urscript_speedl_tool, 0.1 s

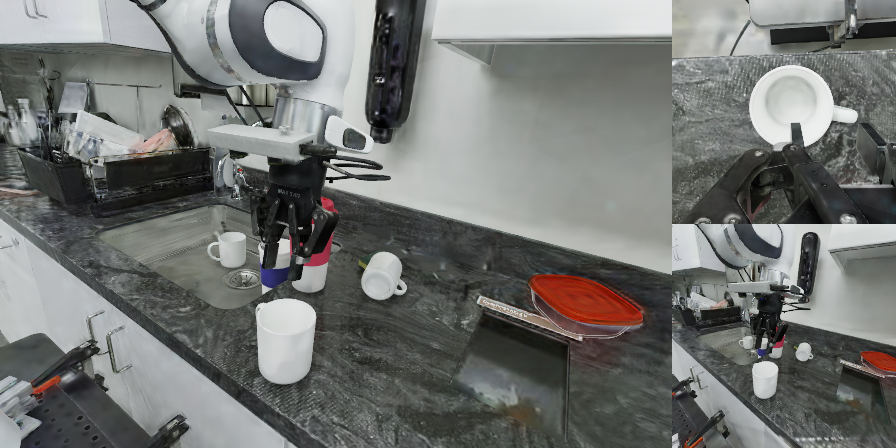R -56 229 415, -10 97 -20, -81 4 59, 44. Camera 520, 3 36 93, 100 -8 0

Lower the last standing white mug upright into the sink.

speedl(in_tool([-0.001, -0.001, 0.005, 0.00, 0.00, 0.00]), a=5)
rq_move(126)
